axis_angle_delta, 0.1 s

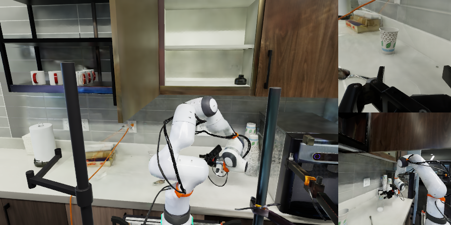R 522 -98 152, 51 85 -16, 86 -50 7, 88. Camera -768 -43 827, 96 10 -26, 10 -99 0

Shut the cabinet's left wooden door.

position: -1.9 1.5 7.4; rotation: -0.31 -0.92 -0.24 14.4; gripper: 4.7
